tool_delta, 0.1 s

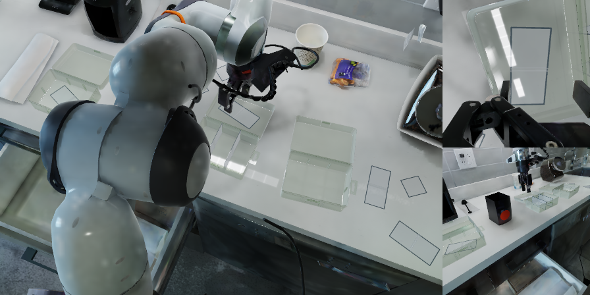R 40 896 590, -7 99 -15, -61 -16 -77, 69. Camera 962, 0 89 45, 100 0 0

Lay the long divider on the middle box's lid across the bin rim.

R499498503500501500499
